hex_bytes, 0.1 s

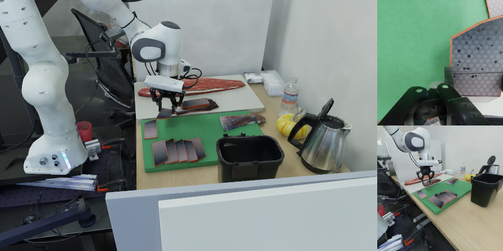R -86 648 1032, -8 100 0, -97 -8 22, 51. Camera 741, 0 57 82, 100 0 0

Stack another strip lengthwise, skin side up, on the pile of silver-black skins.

7617BF7E081A7EA8F5DFF
